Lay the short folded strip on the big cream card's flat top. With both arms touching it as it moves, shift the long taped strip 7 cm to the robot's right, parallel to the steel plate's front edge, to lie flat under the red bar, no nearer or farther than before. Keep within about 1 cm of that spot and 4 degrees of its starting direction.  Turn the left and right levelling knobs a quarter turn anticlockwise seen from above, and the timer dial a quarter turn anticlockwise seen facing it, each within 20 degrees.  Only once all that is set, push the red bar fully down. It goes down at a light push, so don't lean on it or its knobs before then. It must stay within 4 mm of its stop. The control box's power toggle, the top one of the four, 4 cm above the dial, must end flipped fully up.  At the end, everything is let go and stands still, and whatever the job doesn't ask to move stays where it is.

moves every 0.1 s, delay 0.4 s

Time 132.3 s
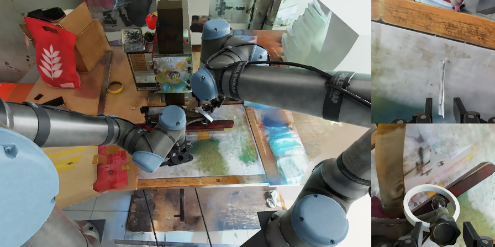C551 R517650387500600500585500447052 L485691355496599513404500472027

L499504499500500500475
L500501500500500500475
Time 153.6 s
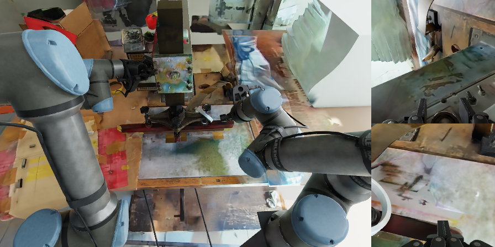C551 R543670391485584552597501525000 L466643441575541552449586505042

L495499500
L493498500
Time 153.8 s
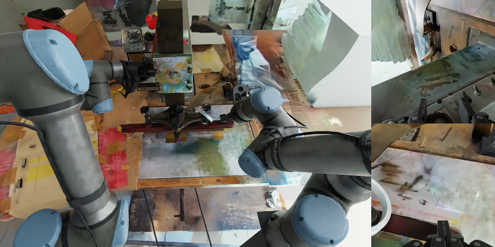C551 R543670391485584552597501525000 L466643441575541552449586505042

L493497501
L492497501
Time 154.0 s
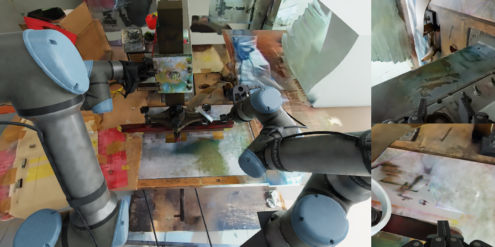C551 R543670391485584552597501525000 L466643441575541552449586505042

L492497501
L491497500
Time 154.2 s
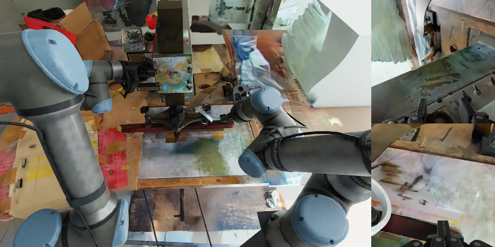C551 R543670391485584552597501525000 L465643440575541551449586505042

L492497500
L492497500
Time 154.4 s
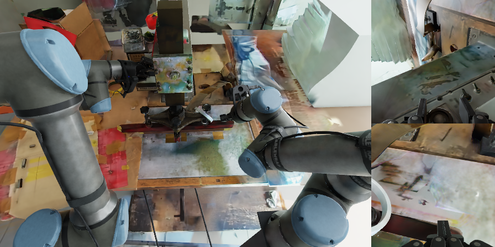C551 R543670391485584552597501525000 L465642440575541551449586505042

L492497500
L491495501
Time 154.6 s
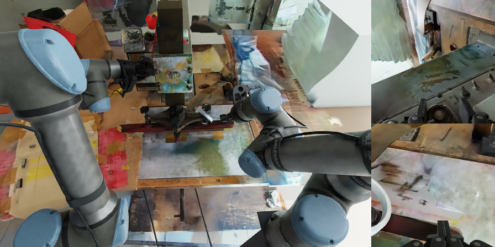C551 R543670391485584552597501525000 L463642440575541551449586505042

L491494501
L494495502
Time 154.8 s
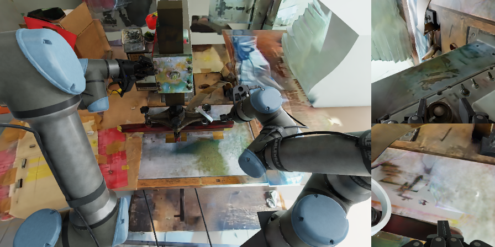C551 R543670391485584552597501525000 L462641440575541551449586505042

L497496501
L499498501
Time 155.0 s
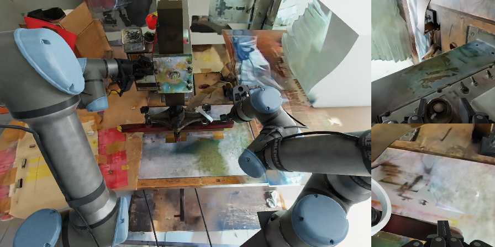C551 R543670391485584552597501525000 L461640440575541551449586505042

hold
hold
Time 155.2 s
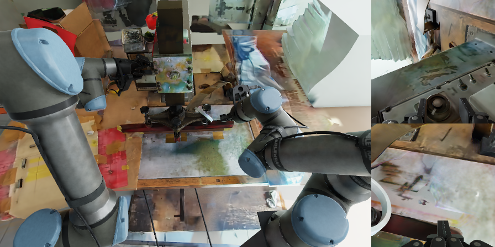C551 R543670391485584552597501525000 L460640440575542552449586505042

R500502500 L499498500
R500505500 L499496500
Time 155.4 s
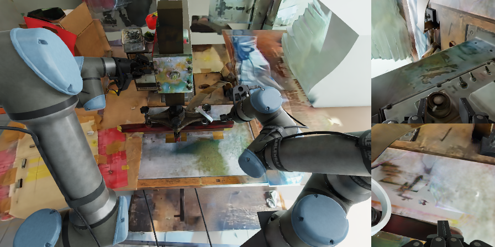C551 R543670391485584552597501525000 L460639440575541552449586505042

R500507500 L500496500
R501508500 L500496500
R501509500 L500497499
R501510500 L500496499
R500512499 L500495499
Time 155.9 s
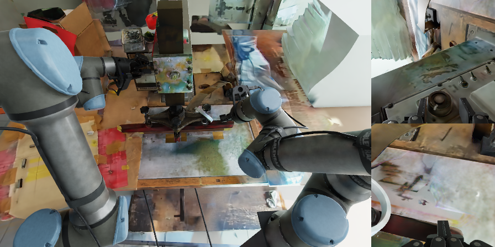C551 R542671391485584552597501525000 L460639440575541552449586505042

R500511499 L500496499
R501511499 L500496499
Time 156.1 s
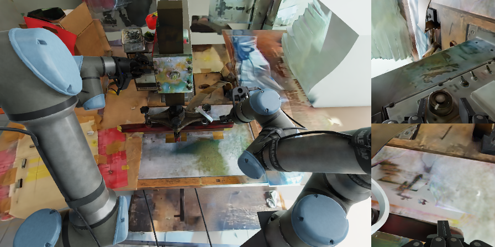C551 R543672391485584552597501525000 L460638440575541552449586504042

R501511499 L500497499
R501512498 L500497499
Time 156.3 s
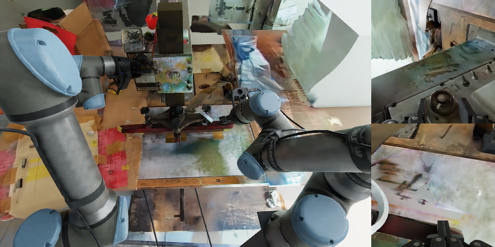C551 R543674392485584552597501525000 L460638440575541552449586505042

R501511498 L500497499
R500510498 L500497499
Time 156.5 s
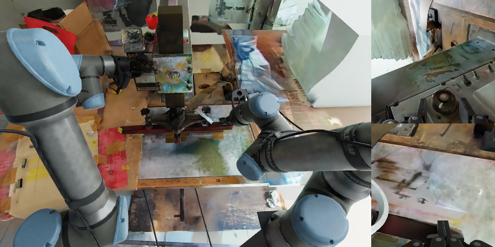C551 R542676392485584552597501525000 L460637440575541552449586505042

R500508499 L500497500
R500507499 L500497500
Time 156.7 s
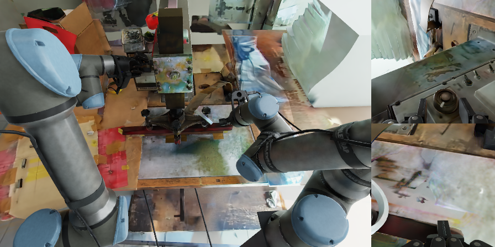C551 R543677392485584552597501525000 L460636440575541552449586505042

R501505499 L500497500
R501504498 L500496500
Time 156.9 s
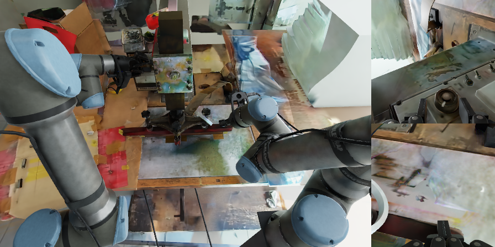C551 R543679391485584552597501525000 L460636440575541552449586505042

R502504497 L500495500
R502503497 L500496500
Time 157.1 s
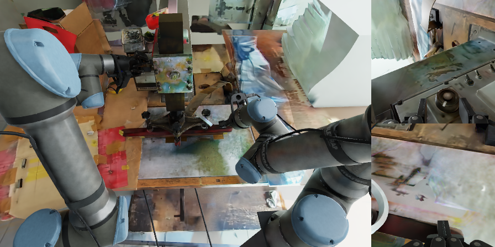C551 R542680392485584552597501525000 L460636440575541552449586505042

R501503498 L500496501
R501502498 L500496501
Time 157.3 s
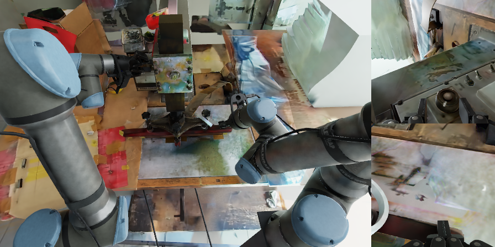C551 R542680392485584552597501525000 L460636439575542551449586504042

R501502498 L500496501
R501502498 L500496501
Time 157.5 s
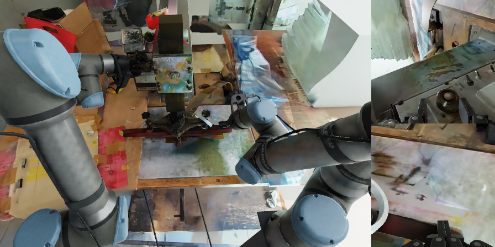C551 R543681391485584553597501525000 L460636439575542551449586504042

R501502498 L500496501
R501502498 L500496501
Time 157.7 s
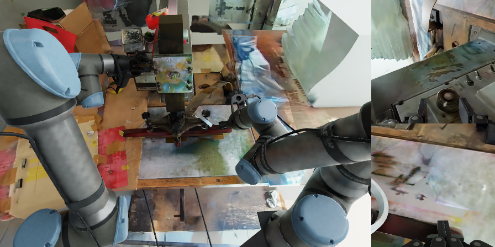C551 R543681391485584553597501525000 L460636439575542551449586504042

R501502498 L500496501
R501495498 L499501500
R501489498 L498505500
R506475496500500499527 L494504497
R511466495500500500527 L492502493
R520460491500500500540 L490498491
R525461489500500501540 L490496491
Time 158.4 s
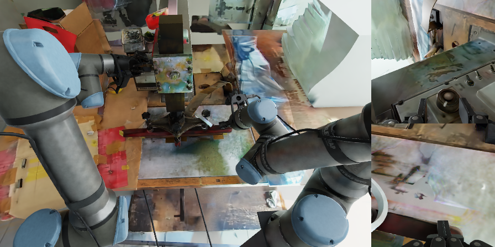C551 R543680391486584552597501525000 L460636439575542552449586505042

R522470490500500500540 L488492488499500500523
R515477493500500500540 L486488484500500500523
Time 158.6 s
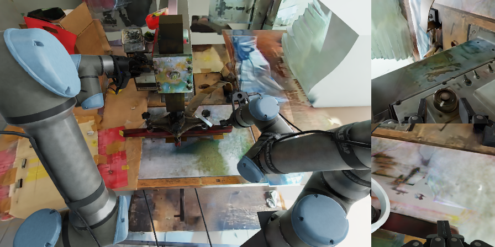C551 R545674390486584552597500525014 L458636438575541552449586505042

R506490497500500500538 L485486481500500500540
R502495498500500501525 L485487481500500500534
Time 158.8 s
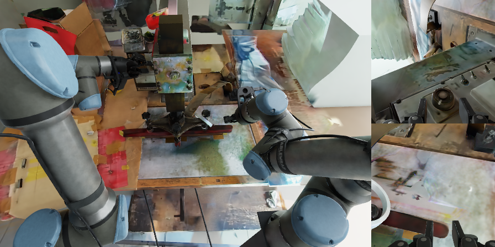C551 R548669389486584552597500525032 L457636437575541552449586505042

R500500500500500500514 L491491488500500500523
L496496495500500500511
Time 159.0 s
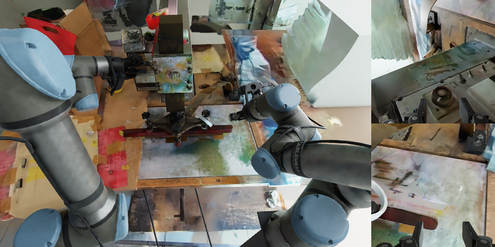C551 R552663387486585552597500525062 L454634434575542551449586504054

hold
hold
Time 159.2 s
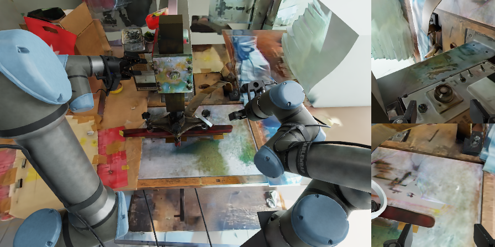C551 R553661386486584552597501525086 L451631431575542552449586505077

hold
hold
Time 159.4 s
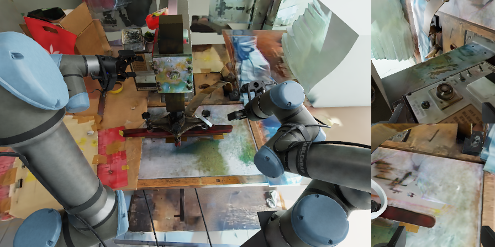C551 R553661386486585552597500525088 L450630430575541552449586505088

hold
hold
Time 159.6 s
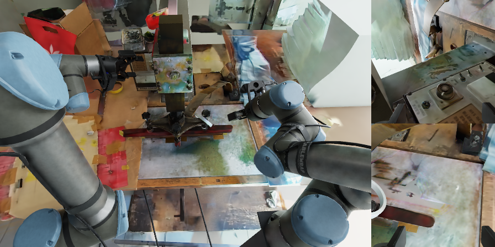C551 R553661386486584552597500525088 L450630429575541552449586505088

hold
hold
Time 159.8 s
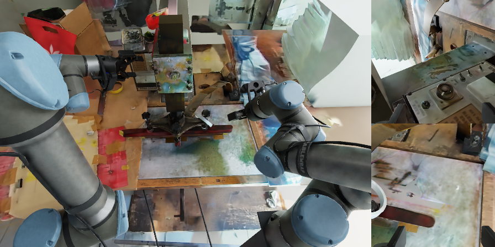C551 R553661386486584552597500525088 L450630429575542552449586505088

hold
hold
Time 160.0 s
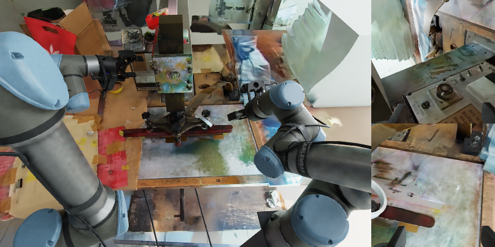C551 R553661386486584552597500525088 L450630429575542552449586505088

hold
hold
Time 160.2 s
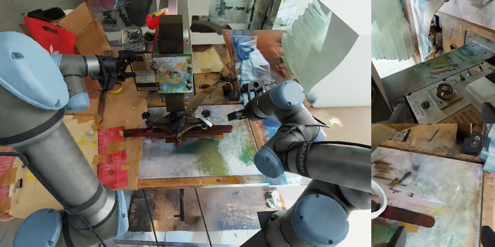C551 R553661386486584552597500525088 L450630430575542552449586505088

hold
hold
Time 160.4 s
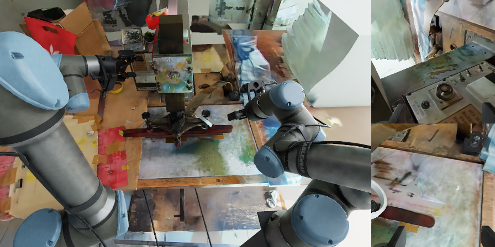C551 R553661386486584552597500525088 L450630430575542552449586505088

done
